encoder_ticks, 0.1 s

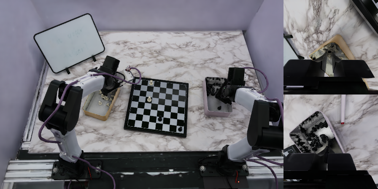R joints -8 87 41 -11 5 27, 324 -347 23, 51 -16 -84, -54 -83 -17, 3. L joints -22 105 64 -23 -5 42, 376 202 25, 42 -6 -91, -80 -49 -34, 19. Camera -169 45 953, 48 -1 -88, -2 -100 1
1959,3043,2518,1922,2101,2351,3,1799,3246,2771,1786,1986,2526,19

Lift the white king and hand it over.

1954,3013,2512,1919,2094,2348,26,1794,3168,2743,1788,1990,2527,0
